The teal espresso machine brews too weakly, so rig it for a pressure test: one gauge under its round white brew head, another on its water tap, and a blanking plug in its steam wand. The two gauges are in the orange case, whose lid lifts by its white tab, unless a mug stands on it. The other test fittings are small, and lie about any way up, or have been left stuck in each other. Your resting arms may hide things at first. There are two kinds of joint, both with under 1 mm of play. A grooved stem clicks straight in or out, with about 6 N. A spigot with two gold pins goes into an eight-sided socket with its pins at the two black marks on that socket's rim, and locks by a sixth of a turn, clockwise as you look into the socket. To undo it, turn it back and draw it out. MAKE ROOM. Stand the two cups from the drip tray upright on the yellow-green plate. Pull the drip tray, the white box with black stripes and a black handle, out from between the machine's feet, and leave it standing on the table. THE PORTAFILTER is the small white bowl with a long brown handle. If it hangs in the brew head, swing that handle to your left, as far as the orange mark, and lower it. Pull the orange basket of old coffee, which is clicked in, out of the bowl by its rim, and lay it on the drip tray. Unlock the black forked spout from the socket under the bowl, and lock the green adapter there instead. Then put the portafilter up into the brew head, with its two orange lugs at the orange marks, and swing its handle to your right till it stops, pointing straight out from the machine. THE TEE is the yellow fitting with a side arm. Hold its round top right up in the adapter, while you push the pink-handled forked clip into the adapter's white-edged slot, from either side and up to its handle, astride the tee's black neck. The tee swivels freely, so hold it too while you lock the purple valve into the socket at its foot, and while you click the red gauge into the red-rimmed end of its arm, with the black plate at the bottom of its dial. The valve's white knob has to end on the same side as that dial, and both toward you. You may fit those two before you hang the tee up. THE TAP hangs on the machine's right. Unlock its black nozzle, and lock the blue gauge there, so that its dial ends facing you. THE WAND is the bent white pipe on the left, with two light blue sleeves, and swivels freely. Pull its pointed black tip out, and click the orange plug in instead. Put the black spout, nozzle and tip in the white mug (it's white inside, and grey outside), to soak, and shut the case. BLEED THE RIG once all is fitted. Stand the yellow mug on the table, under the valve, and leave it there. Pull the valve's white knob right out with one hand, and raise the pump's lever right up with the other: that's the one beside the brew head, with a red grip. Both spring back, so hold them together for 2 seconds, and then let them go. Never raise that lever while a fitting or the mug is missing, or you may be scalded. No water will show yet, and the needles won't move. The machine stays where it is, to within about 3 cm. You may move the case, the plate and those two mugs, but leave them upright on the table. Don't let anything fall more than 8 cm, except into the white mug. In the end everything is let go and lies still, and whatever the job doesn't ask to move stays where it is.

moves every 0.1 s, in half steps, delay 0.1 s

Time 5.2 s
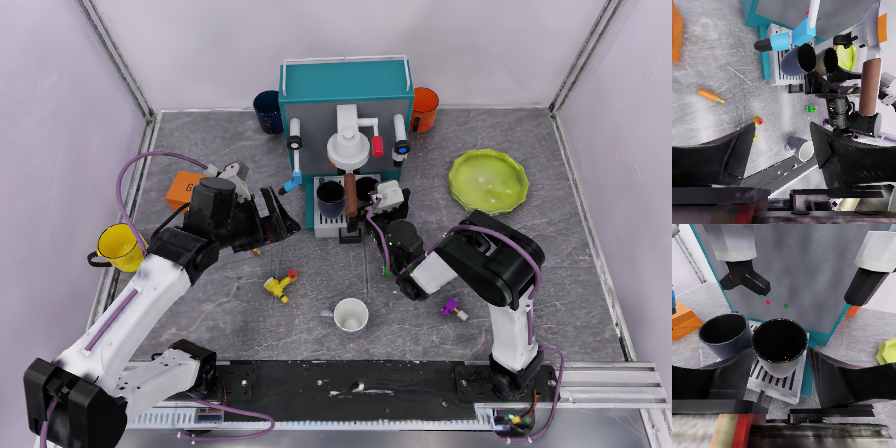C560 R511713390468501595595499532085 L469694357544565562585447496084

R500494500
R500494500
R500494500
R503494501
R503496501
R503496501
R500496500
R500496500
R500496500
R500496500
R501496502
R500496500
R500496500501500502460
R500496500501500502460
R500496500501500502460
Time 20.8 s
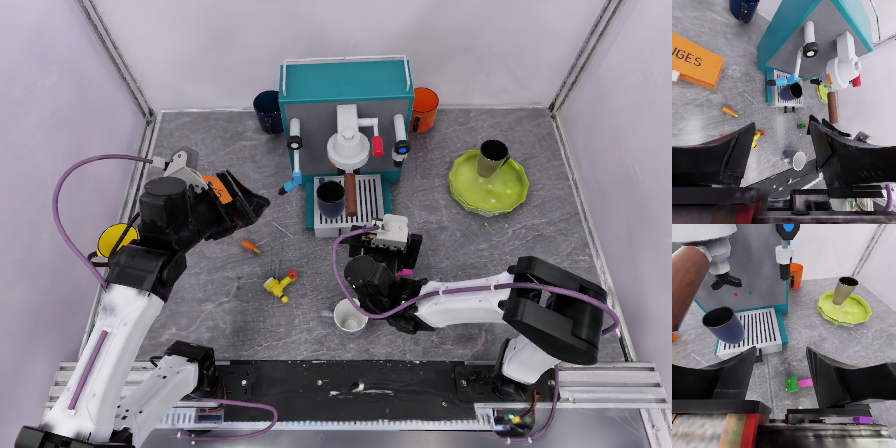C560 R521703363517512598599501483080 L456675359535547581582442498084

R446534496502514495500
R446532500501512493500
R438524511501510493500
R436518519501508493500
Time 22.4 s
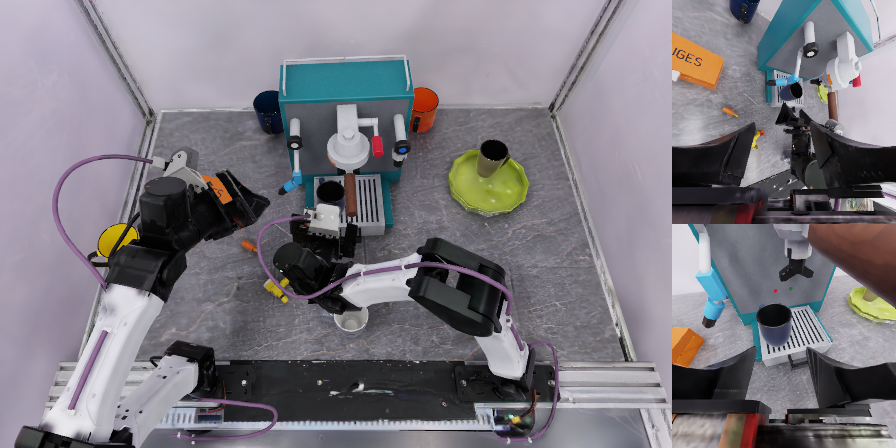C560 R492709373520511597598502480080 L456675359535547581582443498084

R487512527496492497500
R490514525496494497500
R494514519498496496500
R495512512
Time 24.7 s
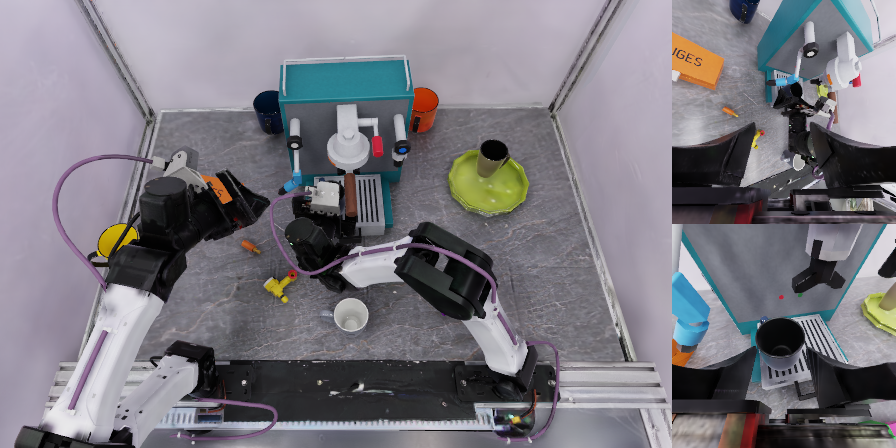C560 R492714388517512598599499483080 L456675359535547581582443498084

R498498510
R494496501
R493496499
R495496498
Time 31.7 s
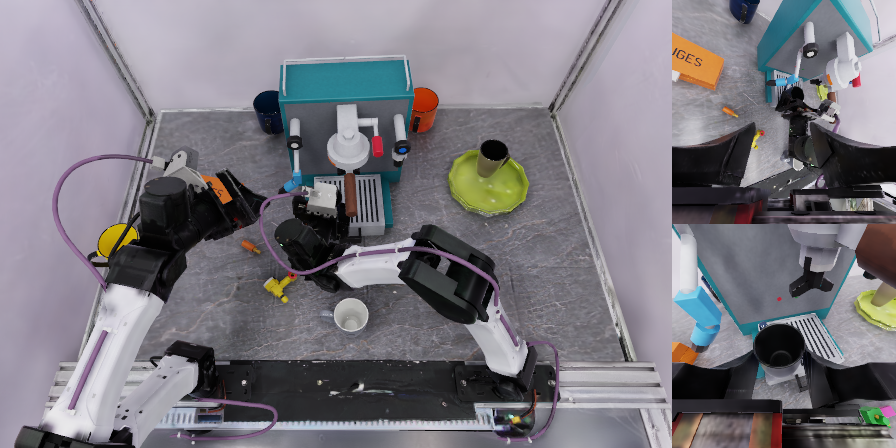C560 R491710384522513597598501478065 L456675359535547581582443498084

R496498482500508496490
R496498482500508496490
R497498481500508496490
R499498480500508496490
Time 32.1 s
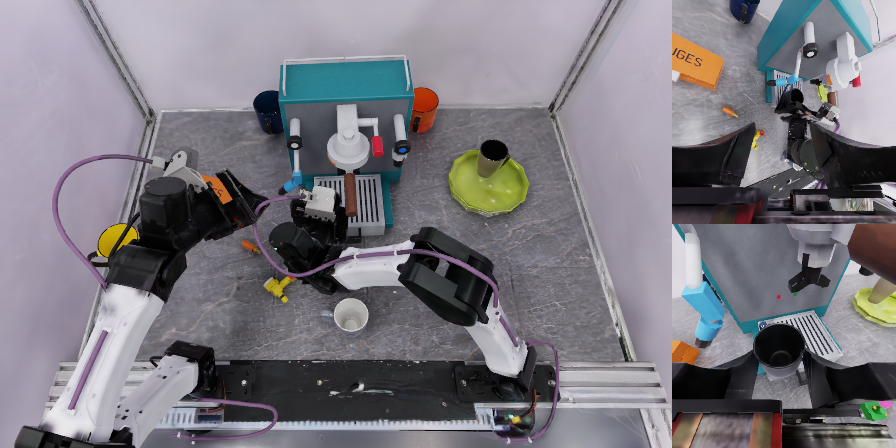C560 R491710382523513596597501476065 L456675359535547581582443498084

R502500481499510494490
R502498481499510494490
R504496480499510494490
R504498478501508493490
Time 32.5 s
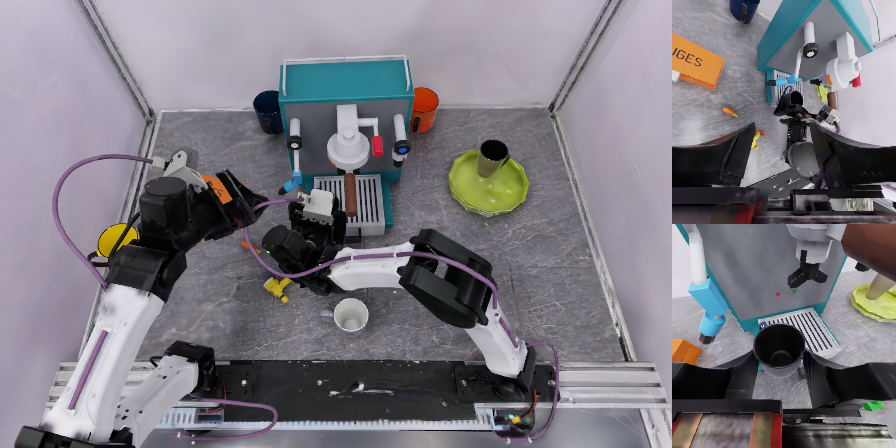C560 R490710380525514596597502474065 L456675359535547581582443498084

R508500476500508491490
R509498478502508490490
R508494480503508492490
R506490481503508492490
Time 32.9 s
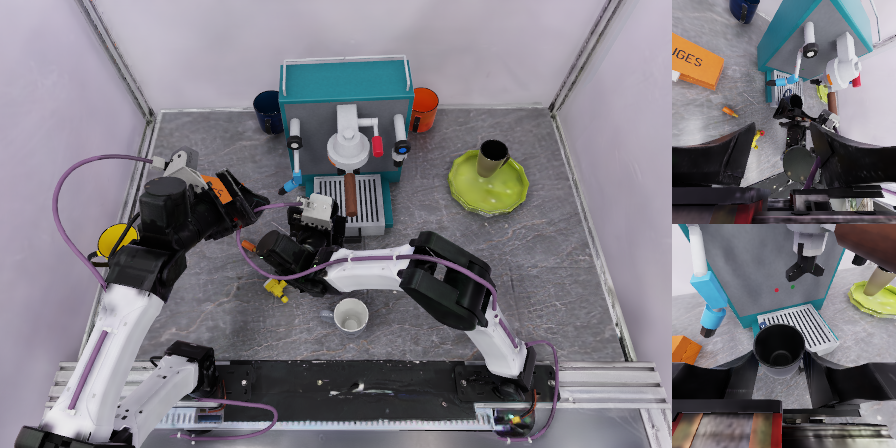C560 R490711377526515595596502473065 L456675359535547581582443498084

R508490480503508492490
R511482472503506492490
R515480463504504491490
R527474451504498491490
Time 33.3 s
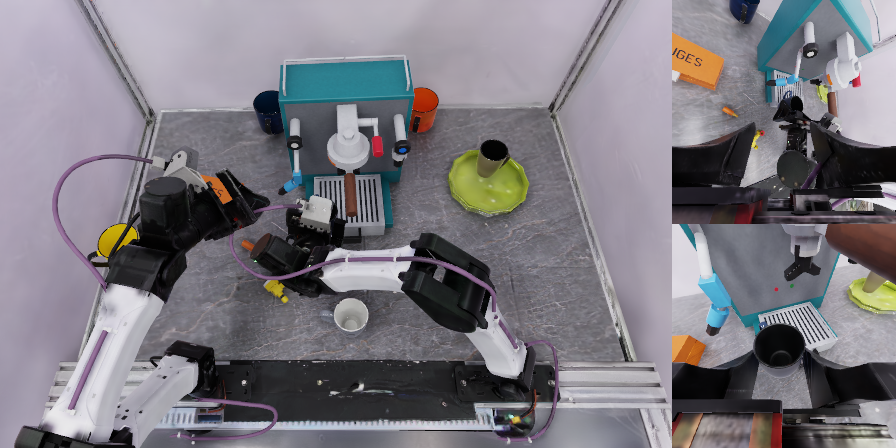C560 R489710375527516595596503472065 L456675359535547581582443498084

R533456445505494493490
R548442445506490495490
R550428453509488500490
R561430461510488502490
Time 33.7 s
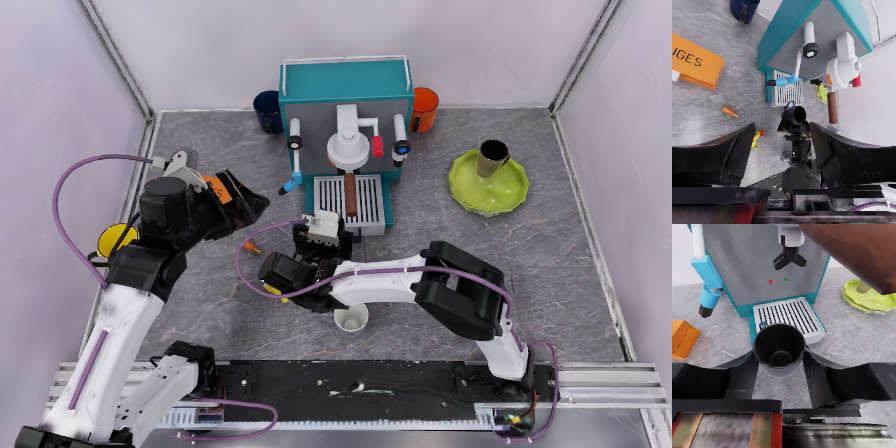C560 R494709366522516596597500477065 L456675359535547581582443498084

R568440466507486501490
R581450470505484497490
R589454473503482496490
R597458480501480497490
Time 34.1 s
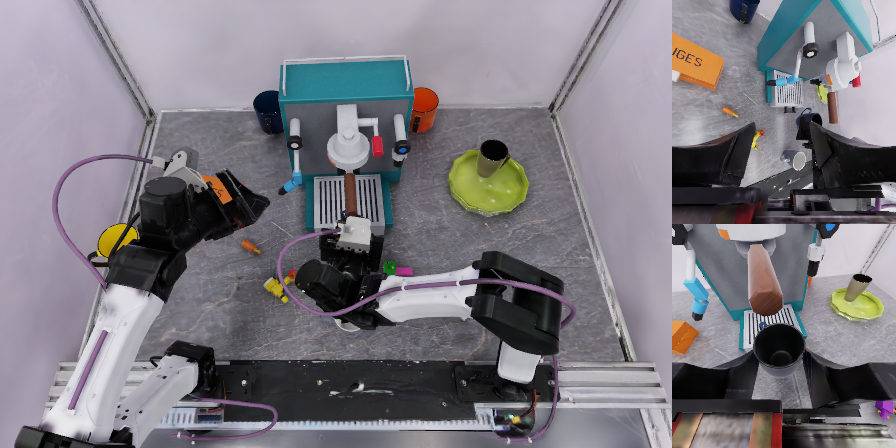C560 R507702360516513598599501483065 L456675359535547581582443498084

R601462487502478499490
R605476508503476501490
R605492526504472500490
R592508550506472499490
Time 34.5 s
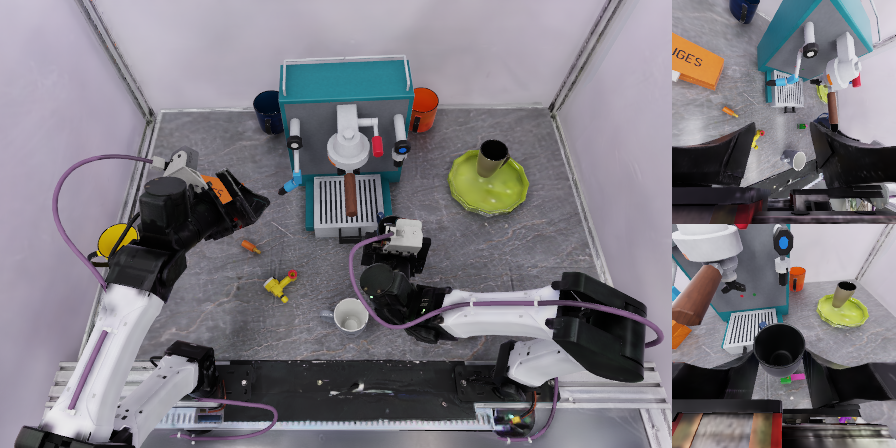C560 R527698358509512599600503491065 L456675359535547581582443498084

R580518565508468498490
R564524575510468497490
R557526579512464496490
R552518577510464497490
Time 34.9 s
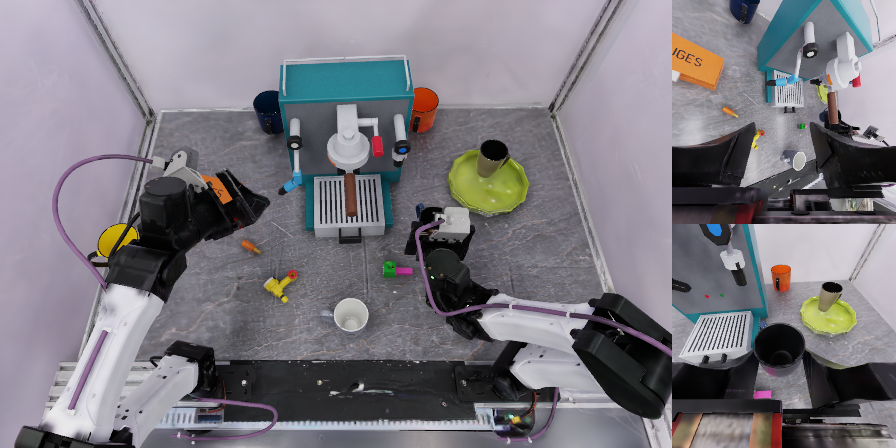C560 R548704368507513599600502493065 L456675359535547581582443498084

R548516579510464497490
R539506570510466497490
R529502562510466497490
R521494555510466497490
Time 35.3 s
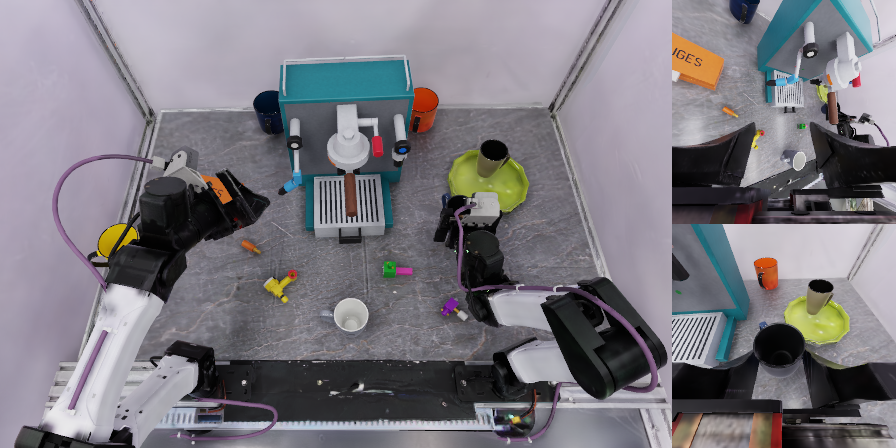C560 R564712378504516599600500496065 L456675359535547581582443498084

R520484557513468498490
R522476563515470499490
R524468571517470498490
R531464576517472498490
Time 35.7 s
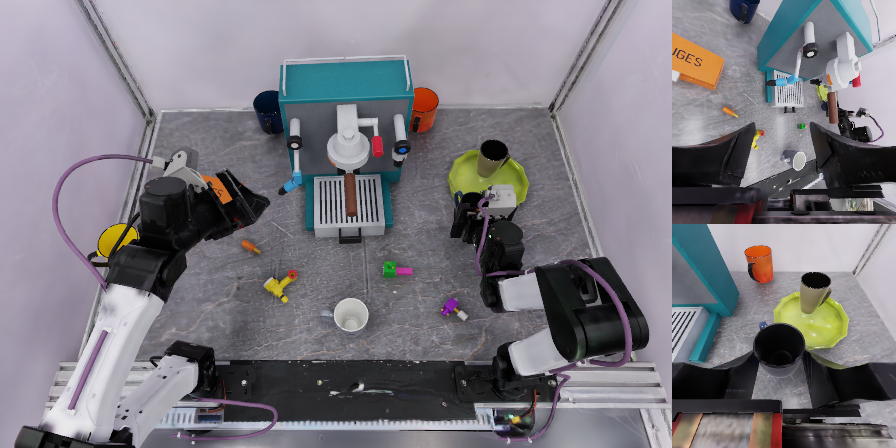C560 R573717384498520598600501502065 L456675359535547581582443498084

R538464580518474496490
R542466580518478496490
R544470579515482495490
R540470572517486494490
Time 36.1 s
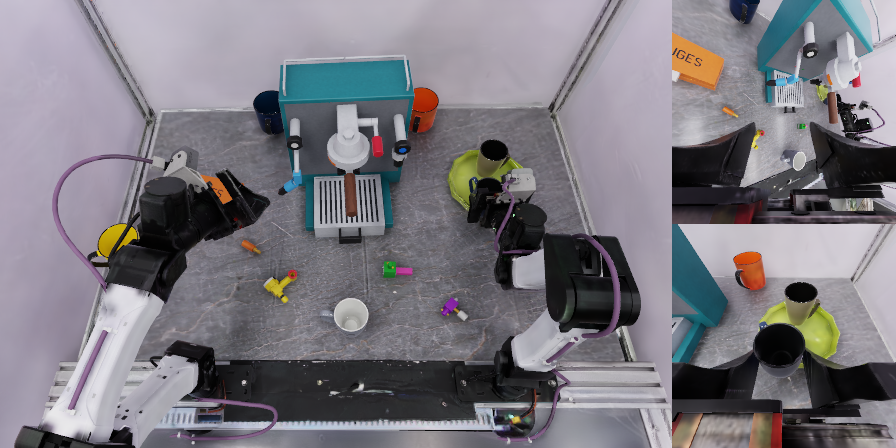C560 R583717394494519598600503505065 L456675359535547581582443498084

R538470568519488493490
R523486551519488493490
R512500537519490493490
R498512523514490493490
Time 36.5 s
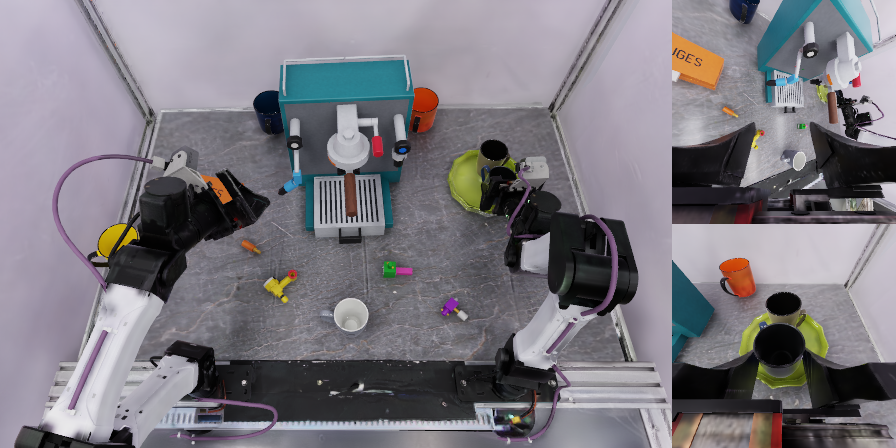C560 R590718401494517598600503505065 L456675359535547581582443498084

R491516518511490495490
R493498517513490494490
R492492515513490494490
R493490513508490494490
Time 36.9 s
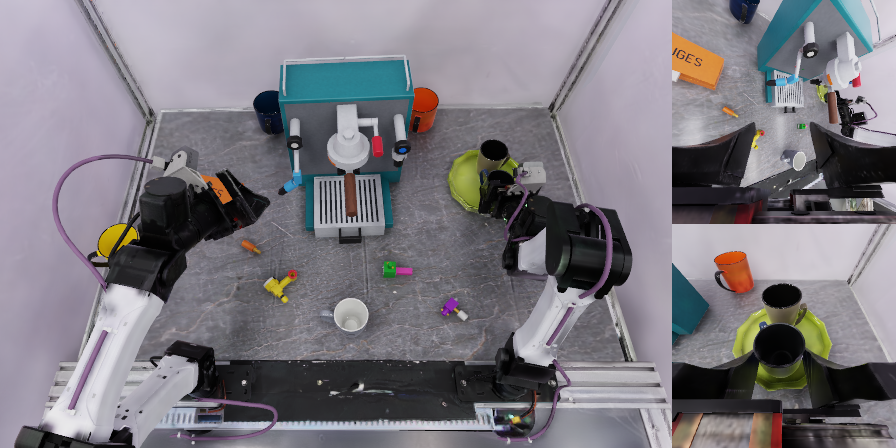C560 R590722402494516599600503506065 L456675359535547581582443498084

R493490513508492494490
R493492513506492495490
R495492512506492495490
R495490512506492495490
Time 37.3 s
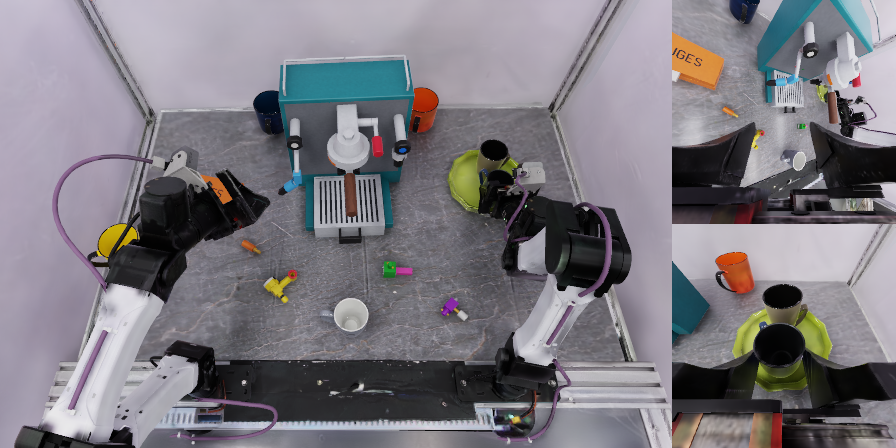C560 R590722403493515599600502507065 L456675359535547581582443498084

R496490509505494497490
R498490505505496497490
R500492504
R502492504
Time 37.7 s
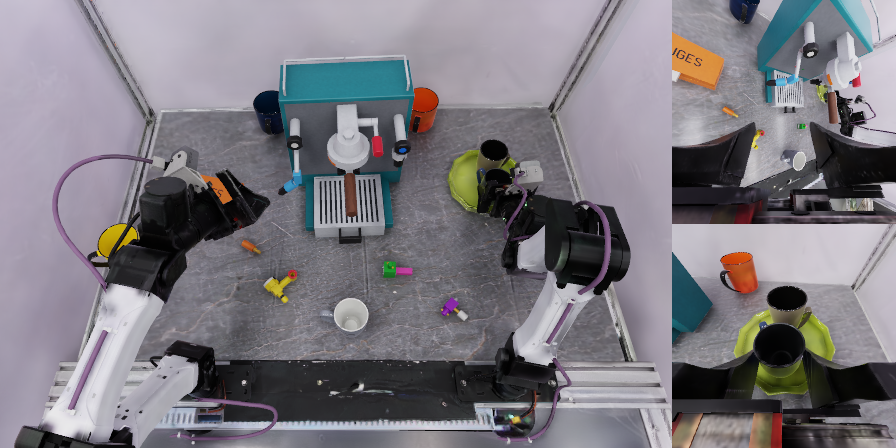C560 R589722404490514598599501510065 L456675359535547581582443498084

R504492503
R503492501
R503494501
hold
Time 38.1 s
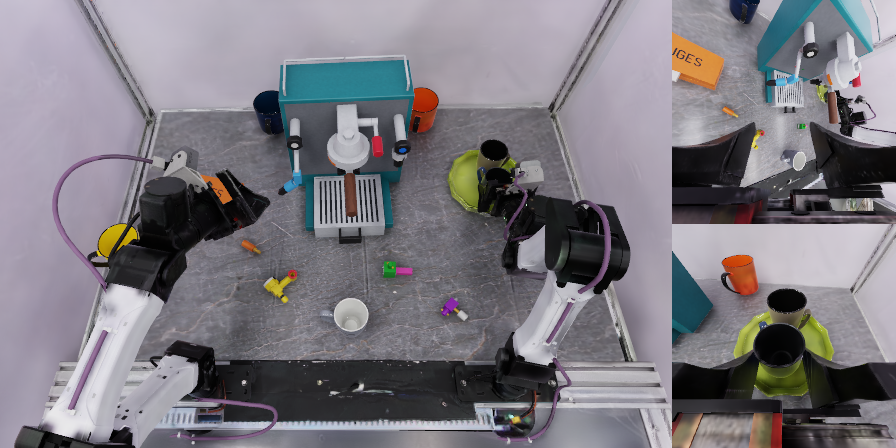C560 R589722404490513599599500511065 L456675359535547581582443498084

hold
R500504500
R500510500
R500516500
R500524500
R499526498
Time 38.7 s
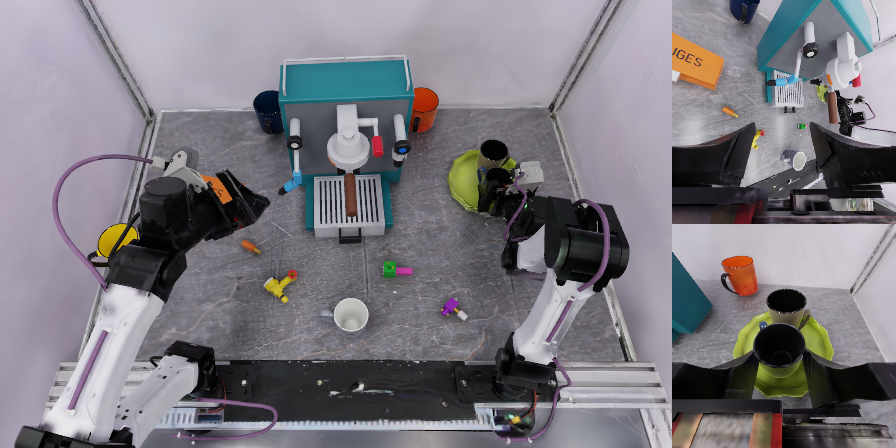C560 R589722404490512599599499510065 L456675359535547581582443498084

R499526498
R500528496
R499528494492502502490
R498528492490502503490
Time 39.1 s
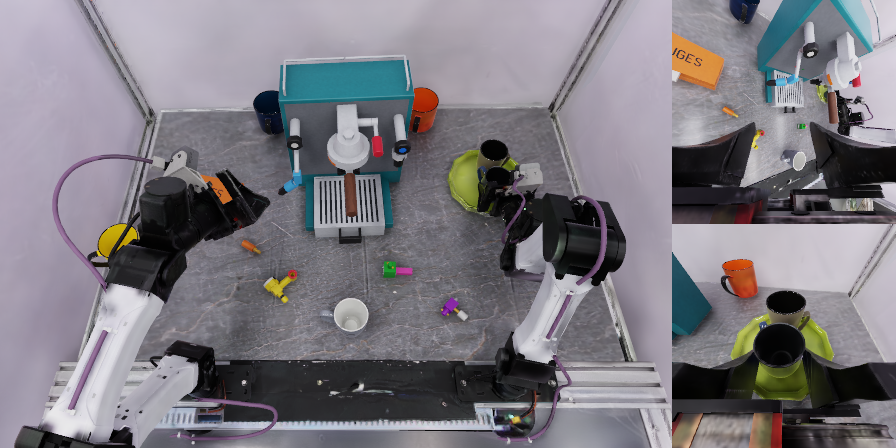C560 R590722405490508599599498510065 L456675359535547581582443498084

R498528492490502503490
R498528492490502503490
R498528492490502503490
R498528492490502503490
R498528492488500504490
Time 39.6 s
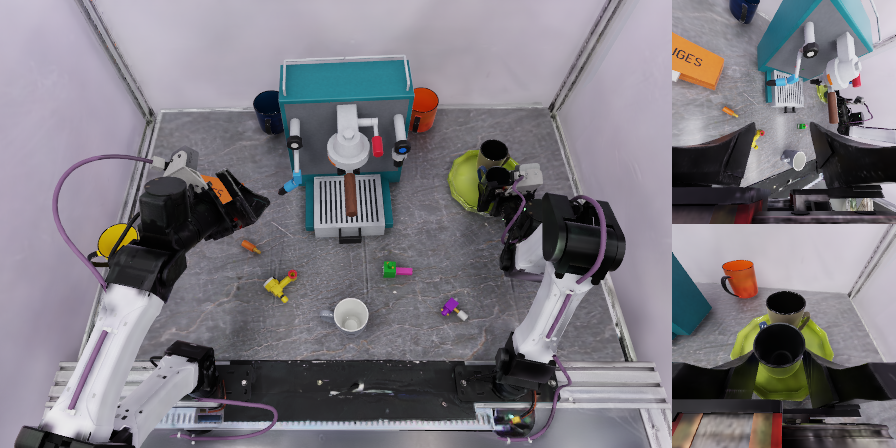C560 R590722405490508599599498510065 L456675359535547581582443498084

R500500500500500500490
hold
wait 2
R500500500500500500519
R500500500500500500520
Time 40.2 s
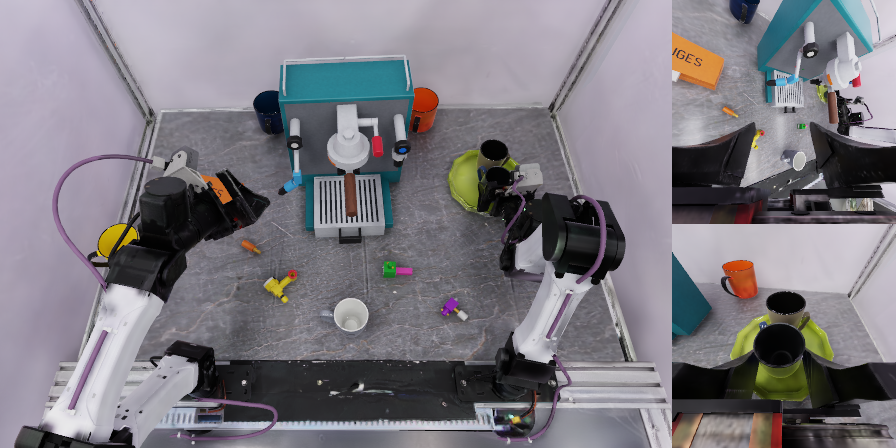C560 R590722405490507599599498510065 L456675359535547581582443498084

R500500500500500500519
hold
hold
hold
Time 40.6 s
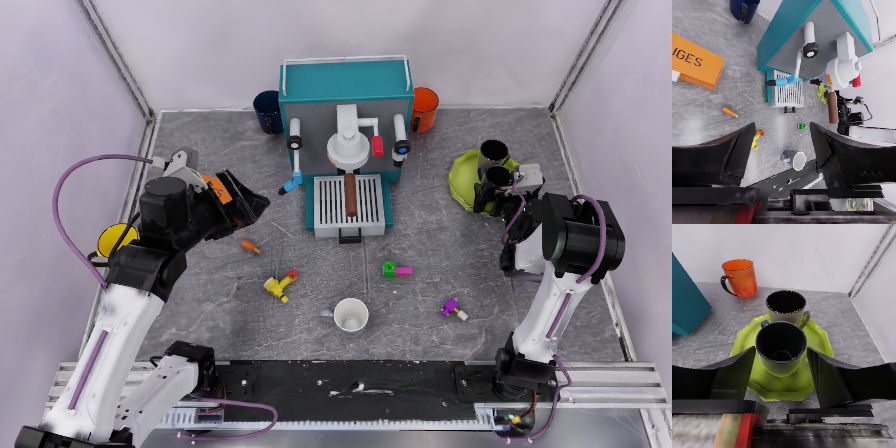C560 R590722405490508599599498510083 L456675359535547581582443498084

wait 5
R500492478
R498484456502496499500
R498478434
R500462428506494499500
R490450440511488499500
R479454450511482499500
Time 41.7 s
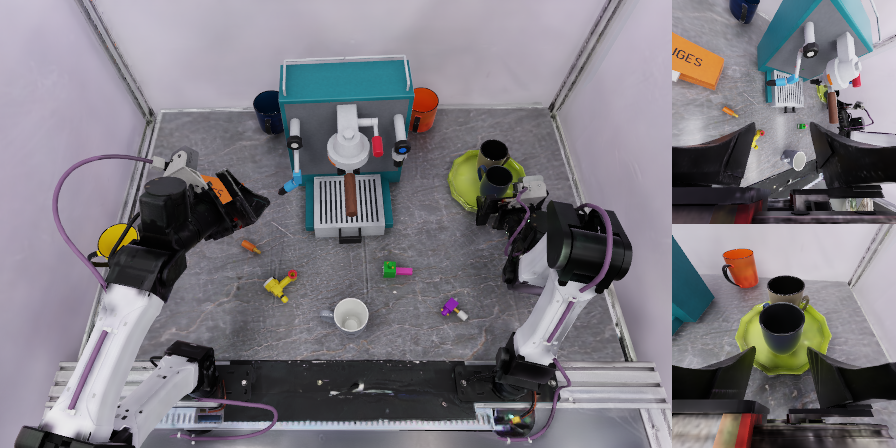C560 R590723396490512599600500510083 L456675359535547581582443498084

R462464456509474500500
R452470457507468501500
R432470454505458502500
R415466451504448504500
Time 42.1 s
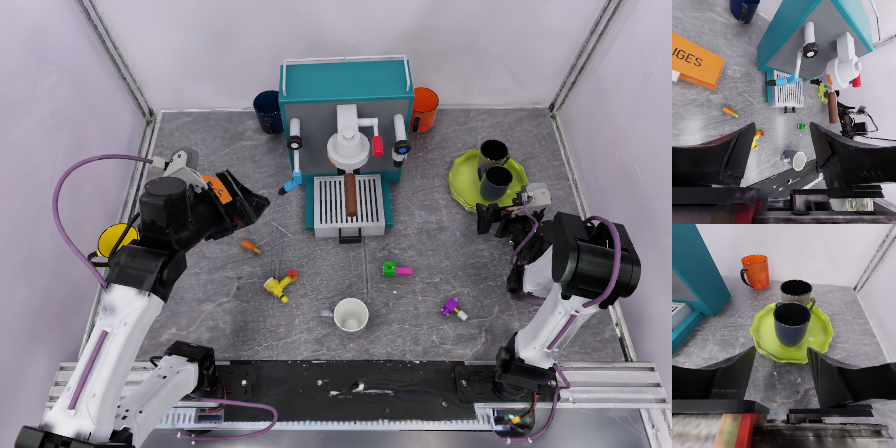C560 R587720389481510598598501519083 L456675359535547581582443498084

R396462462503438505460
R383466471499432507460
R369472494496426506465
R359468513496422506492
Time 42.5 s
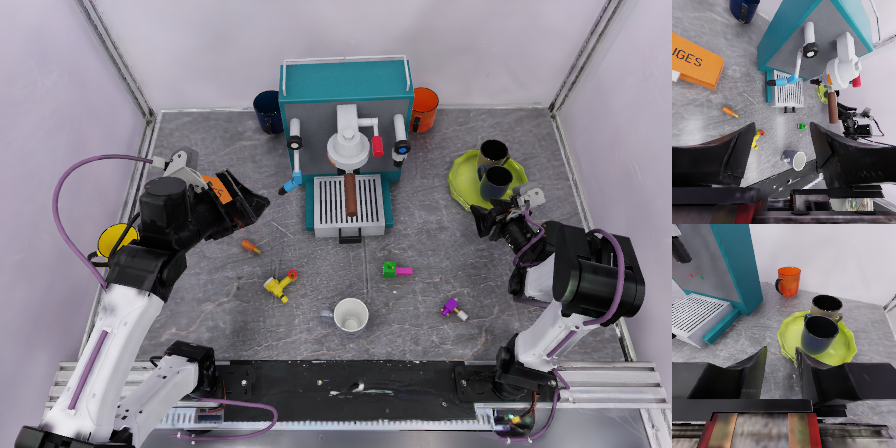C560 R575714385458505590591501542044 L456675359535547581582443498084

R356460530496418506500
R359462535494418505500
R369474532489422505500
R378482525487426504500
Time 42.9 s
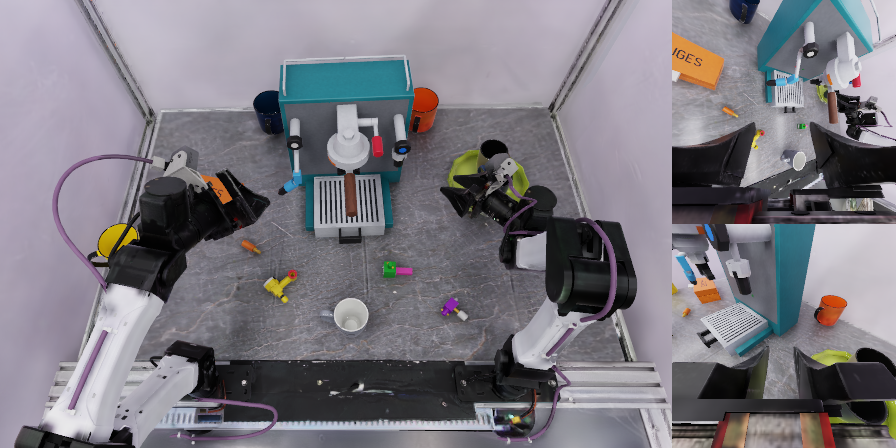C560 R557704392431500572572497569038 L456675359535547581582443498084

R401488507486436503500
R420490497487446502500
R438494484487454502500
R447496479489460501500
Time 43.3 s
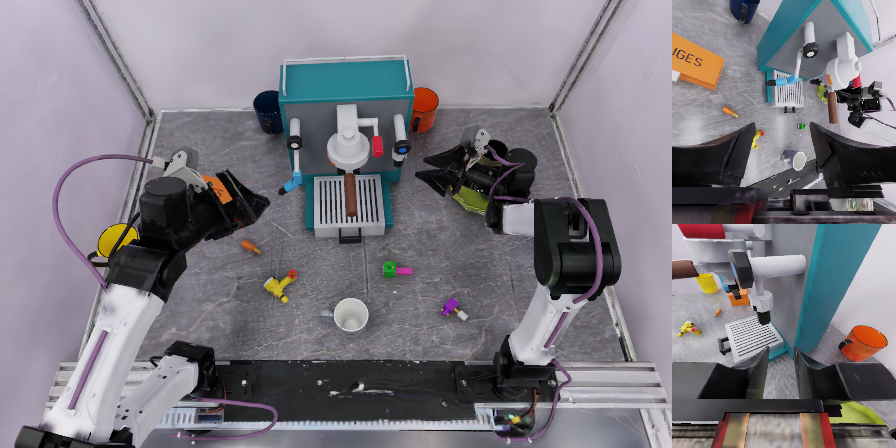C560 R542698399412499547547497588038 L456675359535547581582443498084

R453498479489466501500
R460494482491472500500
R472500485491480500500
R483508488490486498500
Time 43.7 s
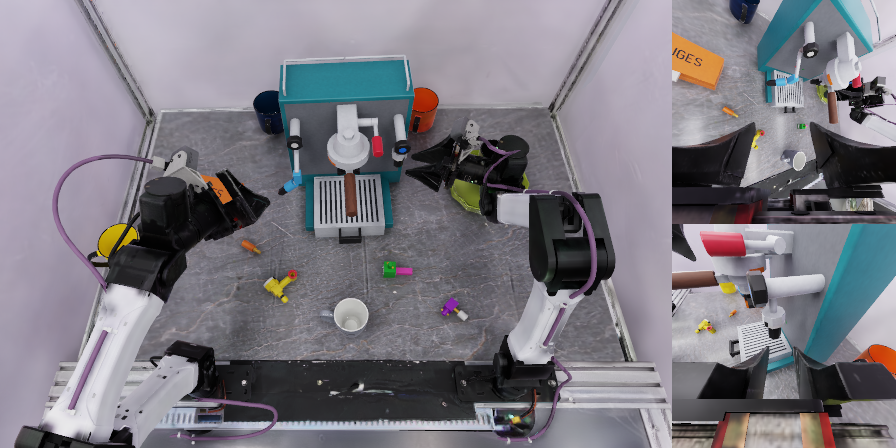C560 R535695398406498533533496594038 L456675359535547581582443498084

R489514487488490499500
R492516488490492498500
R491512491493492499500
R492512493493494499500
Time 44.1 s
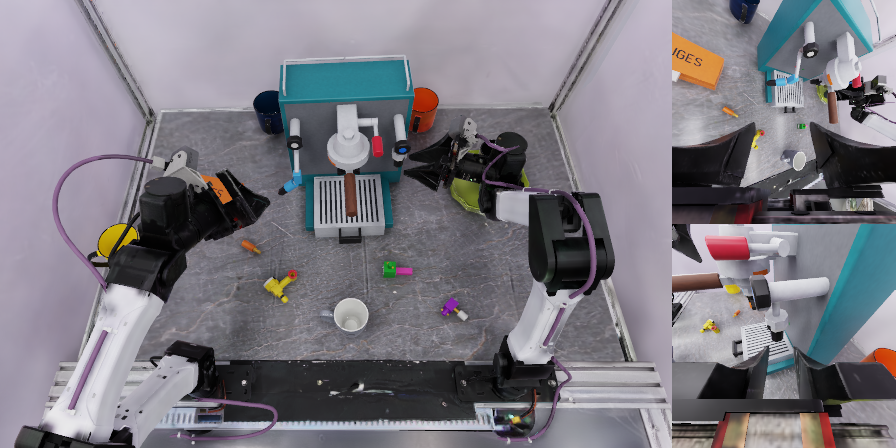C560 R534694397405499530530497595038 L456675359535547581582443498084

R493510495494494501500
R496508496496496500500
R498504496
hold
